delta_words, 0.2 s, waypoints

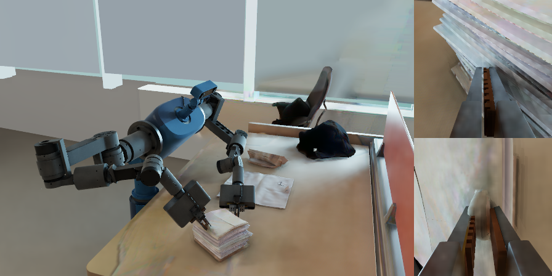R -4 732 1139, 57 82 7, -70 52 -49, 9. L 110 783 1254, -8 41 -91, -100 1 10, 0. Base. Camera 844, 0 34 94, 100 0 0

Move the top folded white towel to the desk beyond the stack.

R right 12 up 49 away 7 tipright 1 close 9 L left 1 near 1 tipaway 0 B500500500
